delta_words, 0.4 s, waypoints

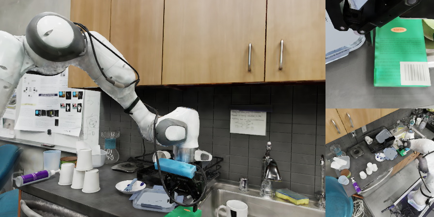R 81 335 710, -1 100 0, 81 1 -59, 89. Camera 381, 0 -1 100, 100 -3 0

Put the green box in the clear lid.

R right 1 down 34 away 2 tipaway 0
